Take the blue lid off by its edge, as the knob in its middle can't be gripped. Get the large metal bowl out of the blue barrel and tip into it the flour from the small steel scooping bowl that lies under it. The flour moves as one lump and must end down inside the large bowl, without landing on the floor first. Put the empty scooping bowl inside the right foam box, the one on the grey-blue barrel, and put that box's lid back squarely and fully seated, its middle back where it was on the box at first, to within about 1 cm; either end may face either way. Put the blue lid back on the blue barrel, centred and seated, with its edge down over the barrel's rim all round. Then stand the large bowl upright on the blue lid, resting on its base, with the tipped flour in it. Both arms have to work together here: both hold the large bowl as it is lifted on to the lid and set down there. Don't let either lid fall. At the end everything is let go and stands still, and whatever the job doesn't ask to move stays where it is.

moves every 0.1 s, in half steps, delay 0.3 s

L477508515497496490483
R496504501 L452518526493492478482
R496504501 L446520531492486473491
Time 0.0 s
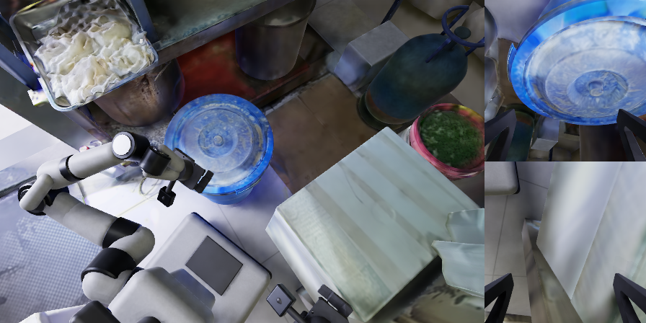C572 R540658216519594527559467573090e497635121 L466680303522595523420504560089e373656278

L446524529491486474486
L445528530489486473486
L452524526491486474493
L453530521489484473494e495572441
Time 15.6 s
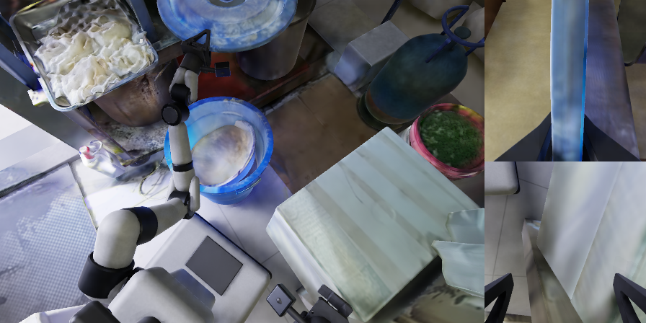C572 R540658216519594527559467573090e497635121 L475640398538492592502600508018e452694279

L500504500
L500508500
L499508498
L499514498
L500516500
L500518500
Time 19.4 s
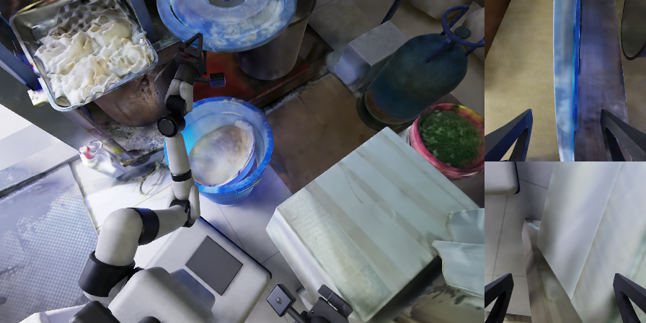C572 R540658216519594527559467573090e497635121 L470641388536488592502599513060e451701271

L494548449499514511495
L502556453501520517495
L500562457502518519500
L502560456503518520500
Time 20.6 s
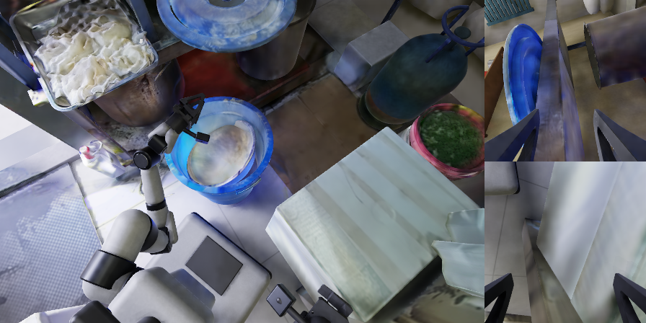C572 R540658216519594527559467573090e497635121 L468671359567501574477595519047e428716252

L497542460497520520500
L495548451497524525500
L491540469496516521500
L494540466493516520500
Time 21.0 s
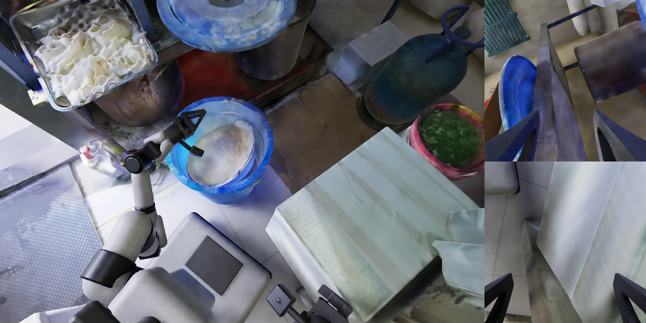C572 R540658216519594527559467573090e497635121 L469678350577510563468592525047e419716249

L493544455492522526500e460490503
L491550449493526533500e449486506
L491554452492524532500
L503550458492524532500
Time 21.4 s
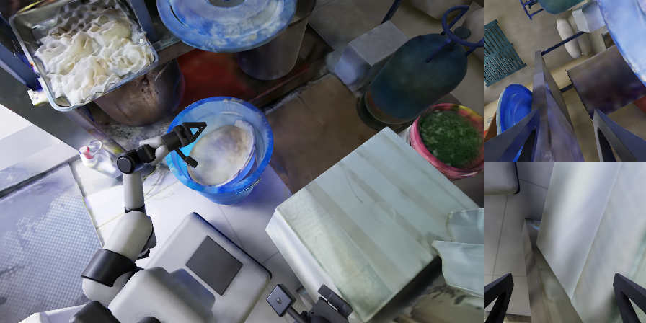C572 R540658216519594527559467573090e497635121 L467686342582525552457586527047e409715249

L511552461491524534500
L533548474490520536500
L551546484488518537500
L562536498490512533500
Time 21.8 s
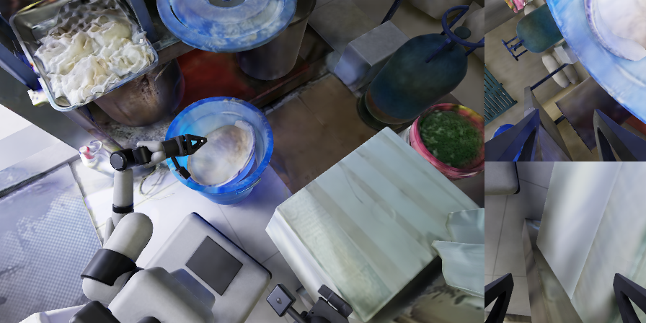C572 R540658216519594527559467573090e497635121 L467696334581546537443577530047e399711252

L563520513493508528500
L561516514494506525500
L555526519495506526500
L557530515498508527500e535474562
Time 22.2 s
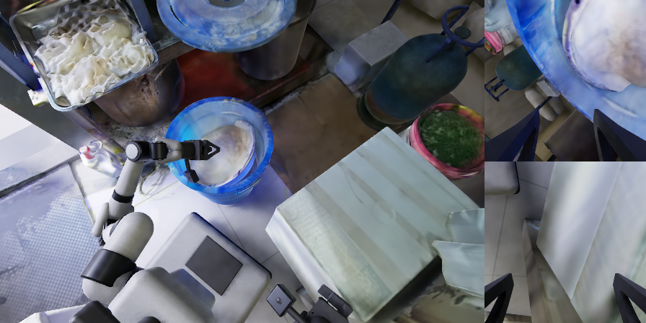C572 R540658216519594527559467573090e497635121 L480705331572565523431566529047e395705263

L552532516497506525500e541476557
L547534512495506524500
L544544509497508525500
L540546507498508524500
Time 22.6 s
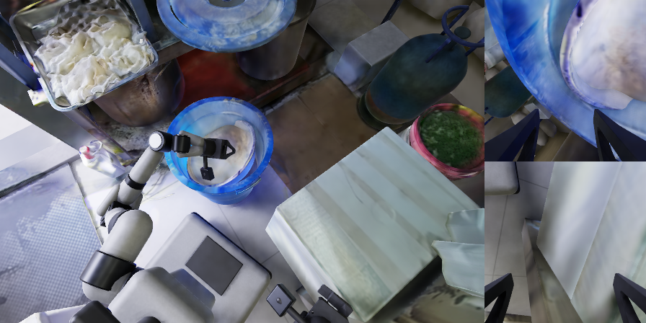C572 R540658216519594527559467573090e497635121 L491713332560579516421553531047e399700275

L526524508500504513500
L519518508500504510500
L518526504500504513500
L518528501500506513500
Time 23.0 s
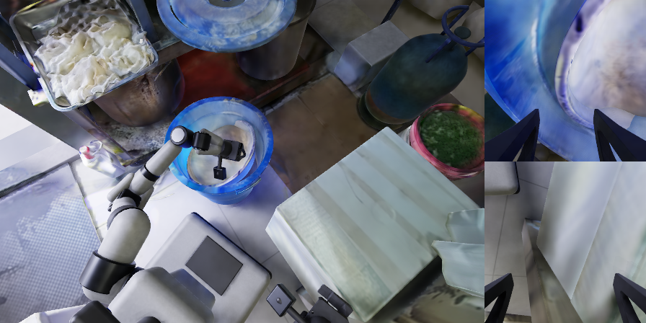C572 R540658216519594527559467573090e497635121 L499721332549586511416543533047e406697281

L516520501499506508500
L511514504500504507500
L511512501500502507500
L508510501502502506500
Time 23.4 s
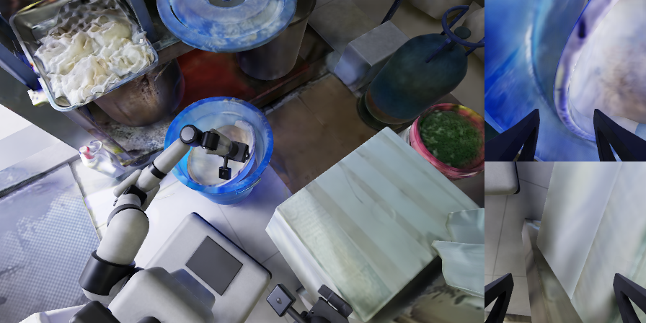C572 R540658216519594527559467573090e497635121 L502727333543590508414538535047e410695284

L507510502501502504500
L507510502501502504500
L507510502499502506500e507488512
L506506501e506486511
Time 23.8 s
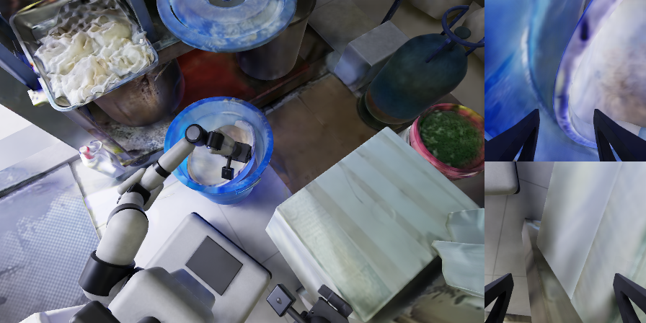C572 R540658216519594527559467573090e497635121 L504730333540592507413535536047e413694285

L504500505
L499500506
L498500507
L499498506
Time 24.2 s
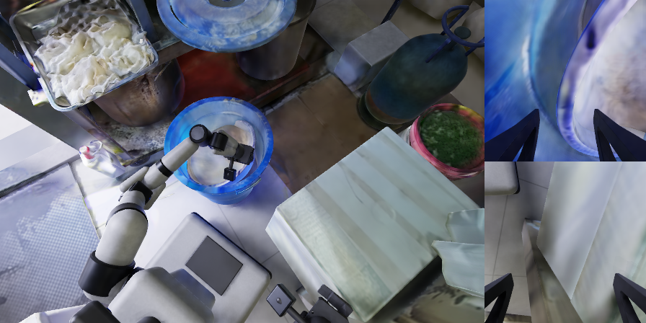C572 R540658216519594527559467573090e497635121 L505731332538592506413533537047e415693286

L498500504
L499498506
L498500504
hold
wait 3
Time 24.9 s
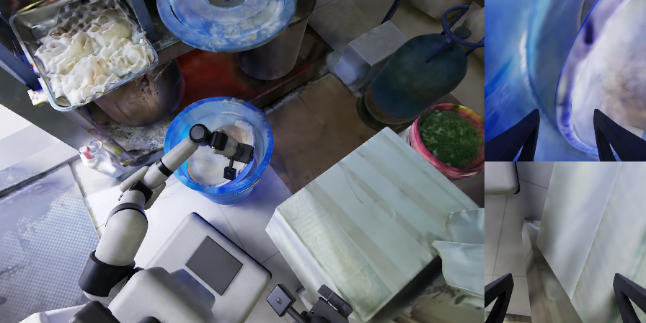C572 R540658216519594527559467573090e497635121 L505731333537593506413533537047e415693287

L508520501500502500500
L517540502
L522548499
L524536492498504497500
L519528495
L512516496
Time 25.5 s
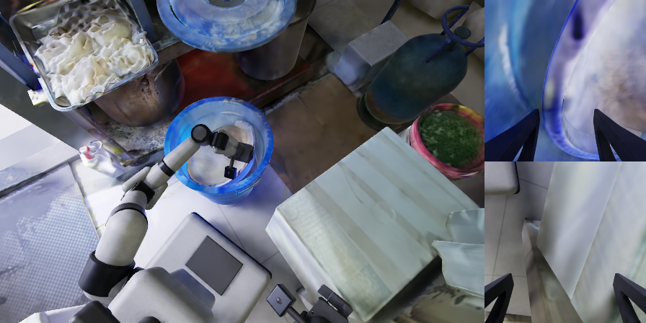C572 R540658216519594527559467573090e497635121 L506738335536593508412531537047e417694286

L511512494
L512512496499504498500
L510516497
L511512494
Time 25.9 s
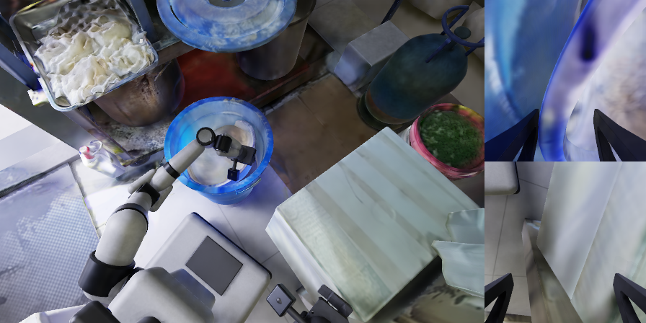C572 R540658216519594527559467573090e497635121 L508742335537593507413532537047e420695285

L512508496
L512510496
L509512496499502498500
L508506494
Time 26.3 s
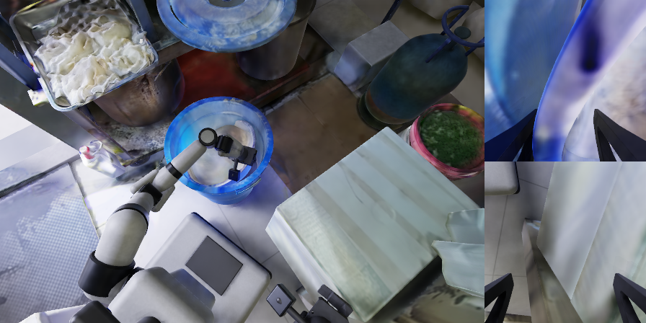C572 R540658216519594527559467573090e497635121 L509745335537593506413533537047e422696285

L506502495499502498483
L504500495499502498483
L504500495499502498491
L504500495
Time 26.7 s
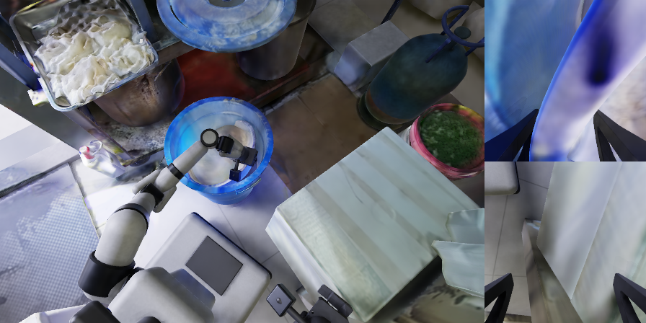C572 R540658216519594527559467573090e497635121 L510747335538592506413533537039e423696285

L502500496
hold
L503500498500500500480
L502500499500500500480
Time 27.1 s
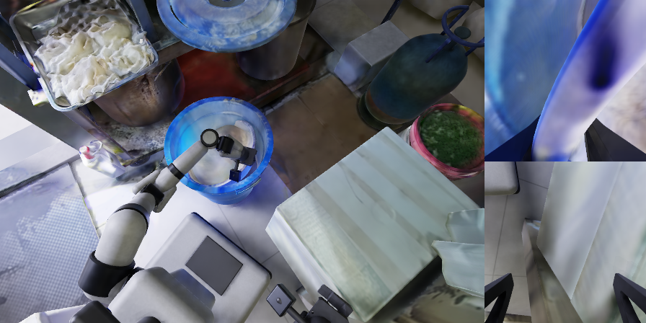C572 R540658216519594527559467573090e497635121 L510747335538592505414534538029e423696285

L498500501501500502490
L500500500500500500493
L502500499499500498493
L502500499499500498493
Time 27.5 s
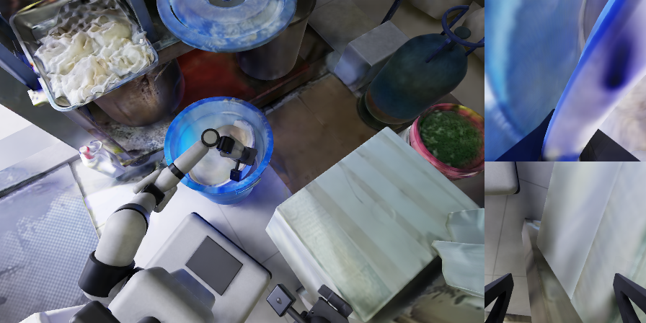C572 R540658216519594527559467573090e497635121 L511746335538592506414533539017e424696285

L502500499499500498484
hold
hold
hold
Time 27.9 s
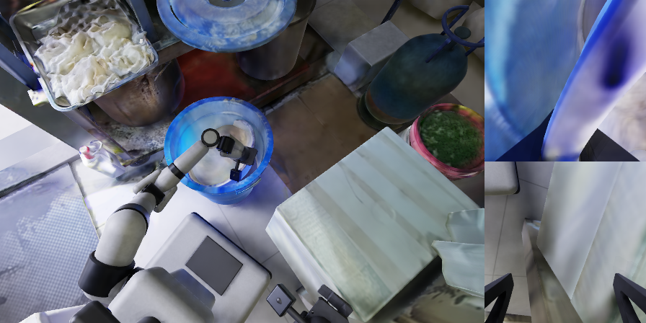C572 R540658216519594527559467573090e497635121 L511746335538592506414533539017e424696285

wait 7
L499486498
L497472500
L498462497
L500456500
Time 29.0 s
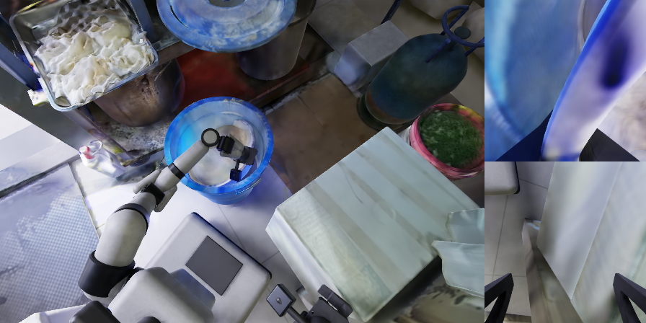C572 R540658216519594527559467573090e497635121 L511746335538592506414533539017e423695285

L500454503
L502452503
L505446506
L506440508
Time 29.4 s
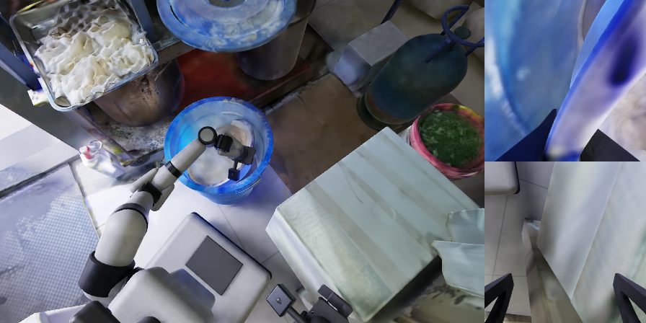C572 R540658216519594527559467573090e497635121 L509742334538593503414534538017e421694286

L512450506
L515460506505500496490
L519464505504500495490
L518464504504500495490
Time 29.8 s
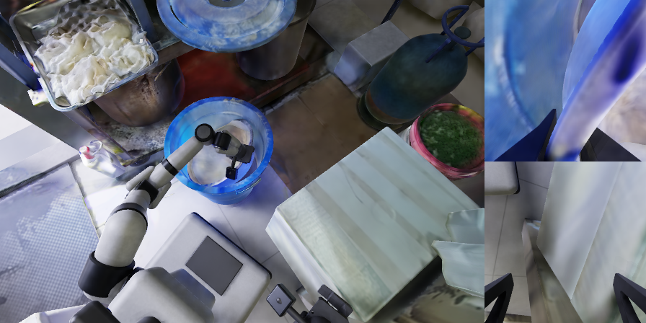C572 R540658216519594527559467573090e497635121 L506738334535593503413532538018e419693287

L520464503504502495490
L520466503504502495490
L520466503504502495490
L520466503504502495490
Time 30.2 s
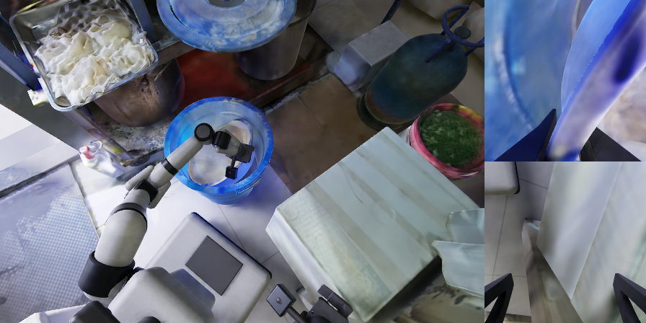C572 R540658216519594527559467573090e497635121 L506738334535594504413531537018e419692288

L520458513504502495490
L519450521504502495490
L519430518505502494490
L521414511505502494490
L524404509506502491490
L529398505506502491490
R501496504 L530396503507504490490
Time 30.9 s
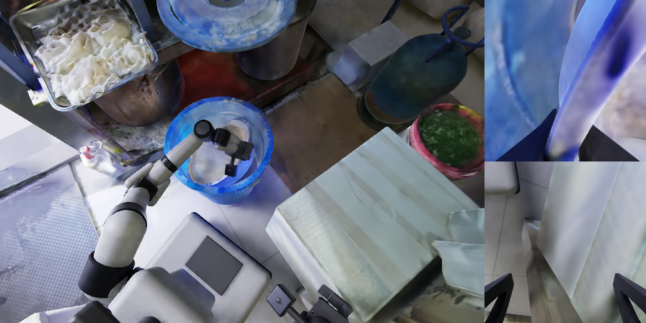C572 R540658216519594527559467573090e497635121 L505735336533594503412530536016e419690289

R502494506499498498500 L526394508508504491490
R505486514498494494495 L518382517511502494490e490440536
R507478520497492490495 L516370521512502496490e485426539
R500500500500500500500 L500500500500500500486
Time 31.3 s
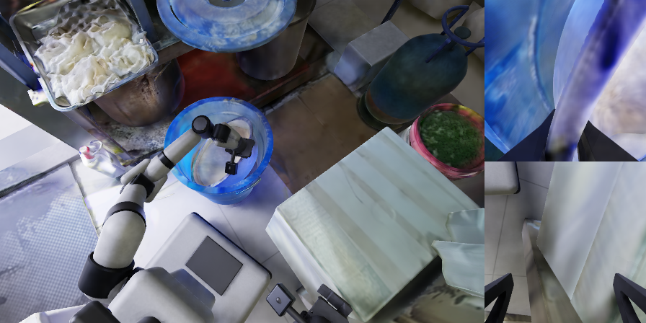C572 R539658217519595527559467574090e498634121 L507726334536593500413534536016e418688291

R500500500500500500500 L500500500500500500487
L506488501502504499487
R502496503 L509482498504504499487
L511482494
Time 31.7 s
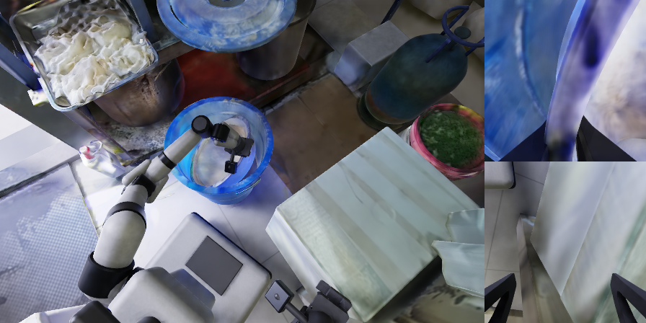C572 R540656218521594527556466575085e499631122 L505731337535594501412533534014e418688291

L509486496
L509486498
L510486500
L511486501
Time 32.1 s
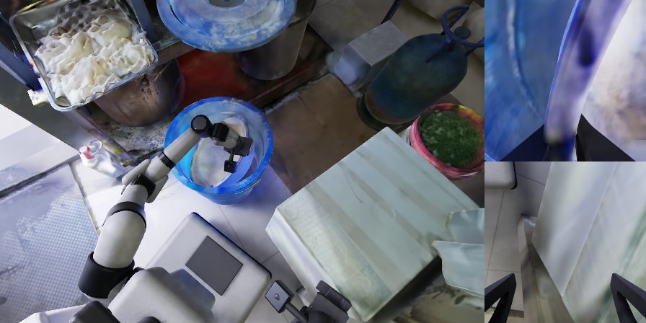C572 R540656218521594526556466576085e499631122 L505732338534594501411532534013e418688291

L511486501
L510484503
L508484501
L508484501
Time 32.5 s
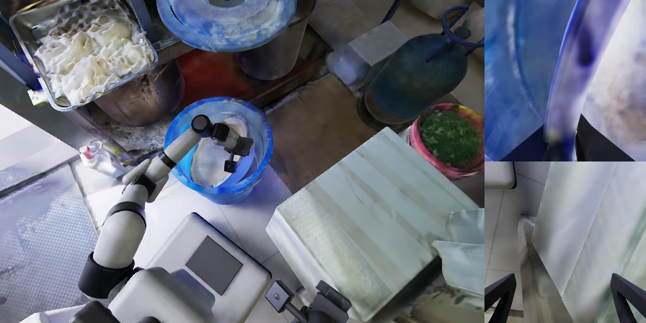C572 R540656218522594526556466576085e499631122 L505732338534594501412532534013e419688291

L510484500
L508484501
L508484501
L508484501
L508484501
L510484500
L510484500
L510484503
L510484503
L510484503
L508484501
L508484501
L508486501
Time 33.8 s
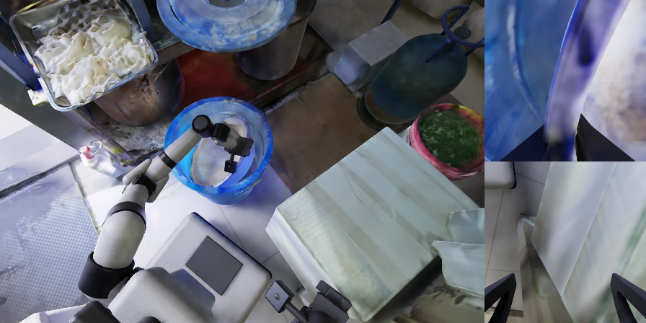C572 R540656218522594526555466576085e499631122 L505732337534594501412532535013e419688291

R500500500500500500466 L505474506508504494490
R500500500500500500466 L504462512516506488490
R500500500500500500479 L505444514514504489490
L507428515510500493490
L512414516508500494490
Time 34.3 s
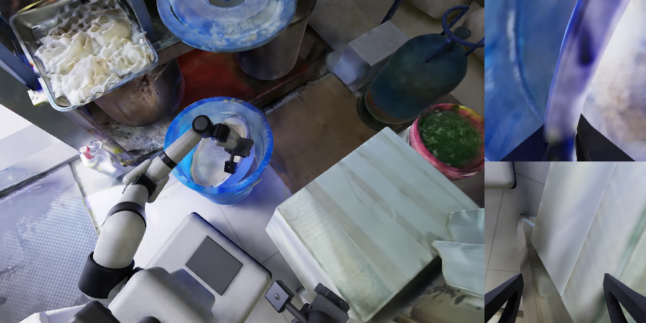C572 R540656218522594526555466576051e499631122 L505732337535594502413532538013e418688291

R498498501 L520406510506502491490
R499494506500498497500 L520400513507502492490
R499490508499496496500 L511398521511500494490
R497480515497490490500 L507390522512500496490
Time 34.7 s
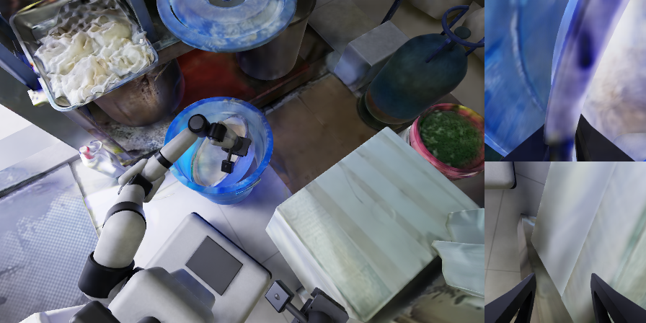C572 R540656218522594526555466576049e499631122 L504726336536593501414533538013e416687292

R497470522496484485500 L506380521512500496490e478422537
R499472521496486485500 L507382522512500496490e478416537
R499464528494484482500 L505368524514500495490
R498454537493478478500 L505356524514498495490
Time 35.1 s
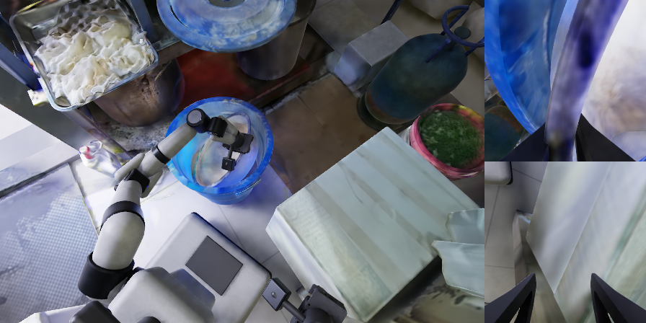C572 R539652221526593527547464580049e500627123 L505715335536593500414534538014e414680295

R494446542493474475500 L506342521512500493490
R495452539492476476500 L505338524514500495490e491388527
R496450541492476476500 L503340523514500495490e490380523
R496450541493476475500 L499342526514498495490
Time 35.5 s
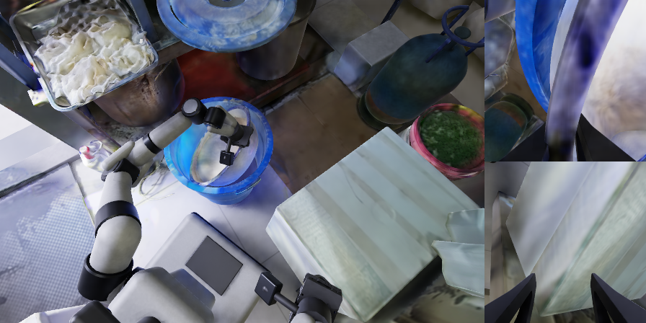C572 R538643228536589528529461587049e502619127 L504699336537593500414534538014e411667300

R496450541493476475500 L497342530515496493490
R499450541492476473500 L498342524514496495490
R498450544492476473500 L499346518512496496490e504396499
R496452544492476473500 L501348514512496496490e508392494
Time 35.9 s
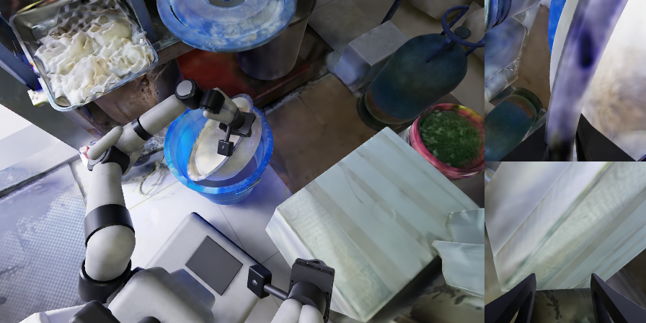C572 R537632236546583531506462592049e504611132 L505678336537593500415534539014e411651303

R484464552491478474500 L513356510512496493490
R476476561492482476500 L525362506513494490490
R476488551491486482500 L526390501512496493490
R476490551493488480500 L531404494510496493490e521434489
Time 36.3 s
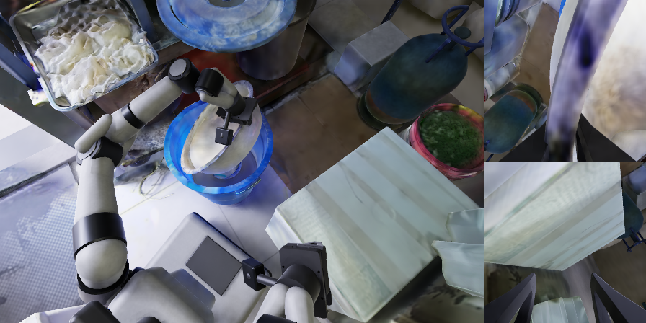C572 R535622246555575536484467593049e505603138 L505660338536593500413533537014e413638303

R475488557494490479500 L535406493510496493490e523428485
R466492561491488479500 L534398494511494491490
R466492561491488479500 L536384495513494490490
R469490564491488479500 L538386491511496491490
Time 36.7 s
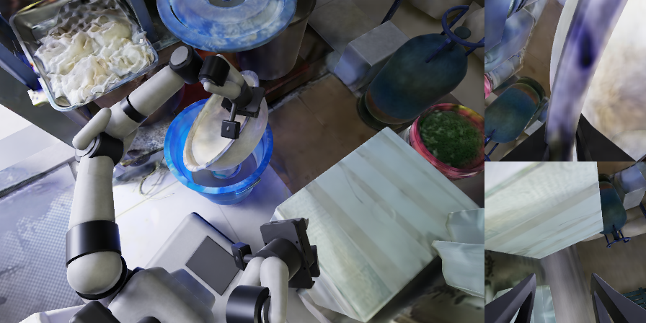C572 R529620257562569538471476592049e506595147 L511653336534594502412532536014e418631302

R469492561491488479500 L536394490510496493490e533434477
R467492563491488479500 L534398489510496493490e529430473
R467492563491490479500 L536394488511496491490
R467490563494490479500e479472564 L534390489510496490490
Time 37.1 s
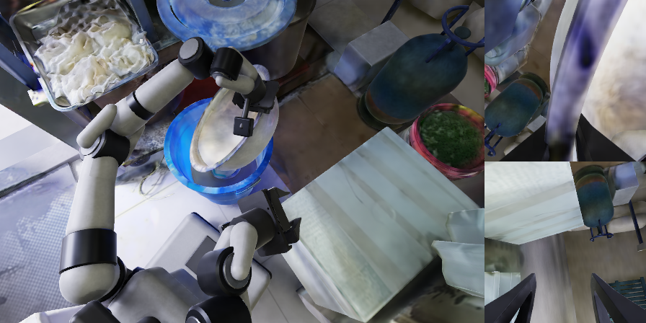C572 R523618267567562540461485591049e506588157 L517644334536593503412532534014e424625301

R468492560491490479500e476476561 L535392486511494491490
R466488561493488478500 L533400484510494493490e538438464
R470492556491488479500 L530404487510496493490e537434459
R480496536495492486500 L519414488510498493490
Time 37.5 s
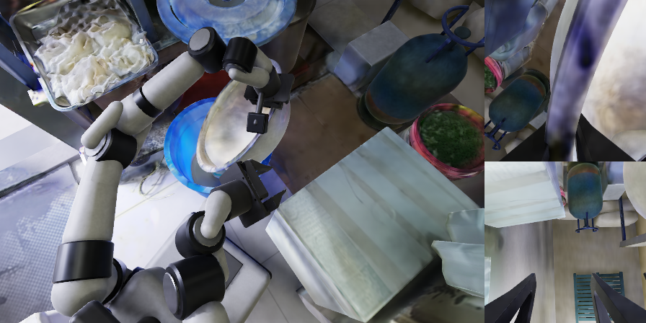C572 R516616280572555542452495588049e504582170 L524635333536593504411533532014e432618297

R488498527496496491500 L513416487510498493490
R491496527497496490500 L513422487510498493490
R487492530497496490500 L511428491510498493490e520452464
R489498521496496491500 L508430494510498493490e518448458
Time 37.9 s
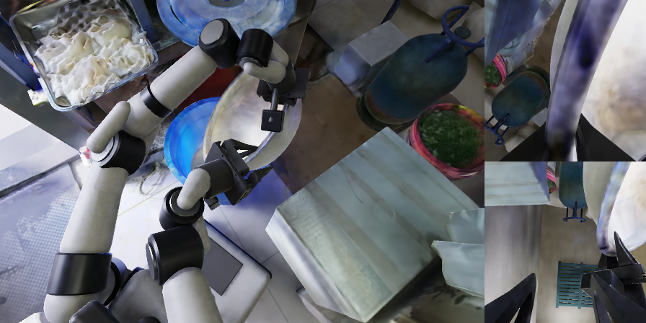C572 R510615290575548546445505583049e500579180 L531628330536593506410533530014e439611292

R493496518497498492500e481496515 L504428495510498493490
R495496514498498494500e480496510 L504428489507500492490
R496496511 L506434488507500492490
R497498510499500496500 L504440489508498494490e512462466
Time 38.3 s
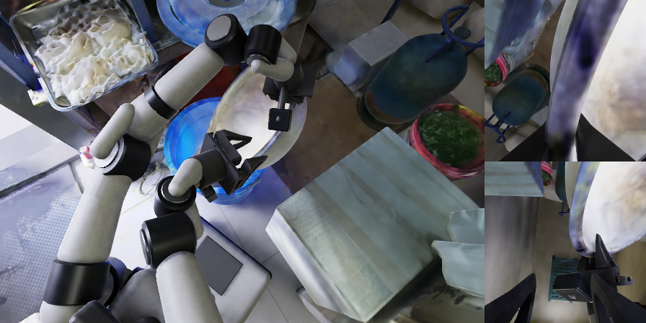C572 R507614295576544548443511581049e499579184 L532625331535593507410532529014e444607288

R499498511498500494500 L502442493509498496490e514460462
R499498511 L498438494510498493490
R499498508499498496500 L498438491510500493490
R504498502 L498444491508500494490e503476478
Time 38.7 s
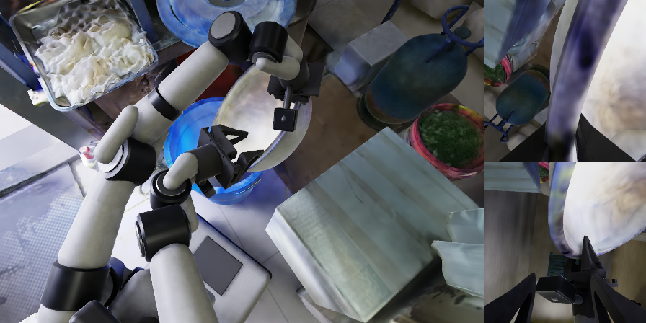C572 R505613297576543548442513580049e497578187 L535623329535593506410532528014e447605286

R504498499 L496448495508500494490e503476480
R504498499 L494452495508500494490
R504498499 L494452495508500494490
R504500499 L494450495505498494490
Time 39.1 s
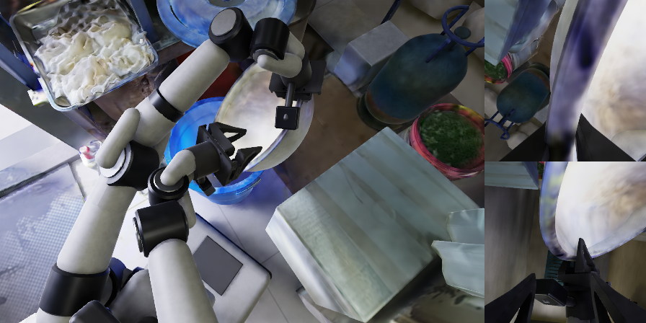C572 R505613298577542549441514580049e496578188 L535621329536593507410533529014e449603284

L494448495507498492490
L493458498506500495490
L494478499
hold
